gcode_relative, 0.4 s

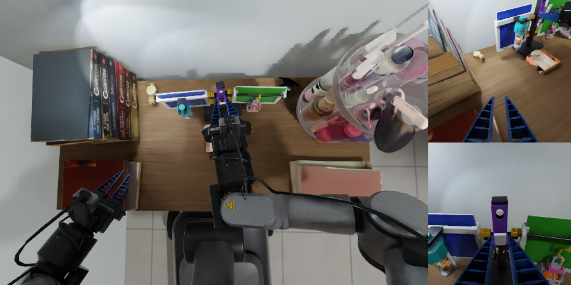R 467 -43 157, 96 12 -27, 12 -99 -1, 22. L 280 237 148, 76 -41 -50, -47 -88 0, 16. Camera 319 -39 700, 7 4 -100, -5 -100 -5

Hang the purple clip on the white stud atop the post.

T1 G91 G1 X-0.2 Y0.0 Z0.3 A0.1 B0.3 C-0.2 S36.7
T2 G91 G1 X0.0 Y0.0 Z0.0 A0.0 B0.0 C0.0 S16.3
